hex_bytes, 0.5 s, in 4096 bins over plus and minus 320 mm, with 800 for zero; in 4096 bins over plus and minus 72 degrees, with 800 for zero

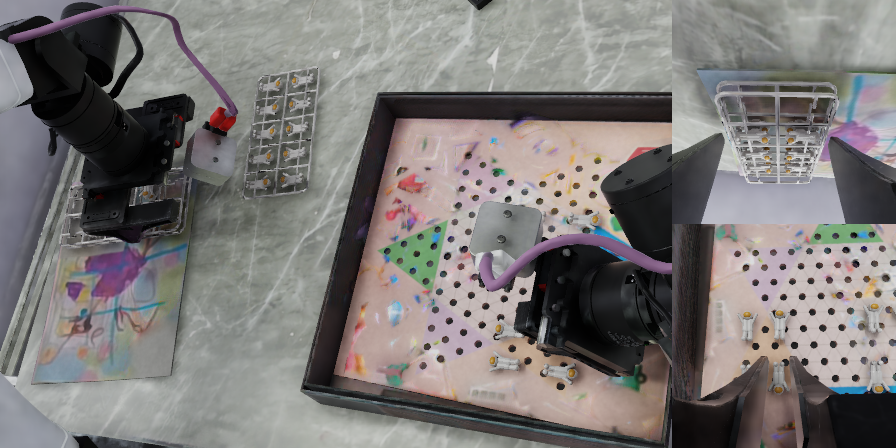R -109 685 248, -82 53 24, 28 0 96, 19. L -518 687 458, -4 100 0, -5 0 -100, 87. Camera 718, -35 82 45, 92 39 0

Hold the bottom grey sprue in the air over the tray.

8B48147A87D38397B7CAB82C7D372483380272B000
